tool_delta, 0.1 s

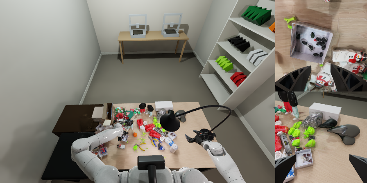R 468 1033 406, -30 59 75, 92 -1 39, 90. L -188 1180 470, 1 96 27, -100 0 6, 43. Camera 1250, -1 74 68, 100 2 0

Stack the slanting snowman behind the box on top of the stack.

R500500500500500500499 L484507502505500515500
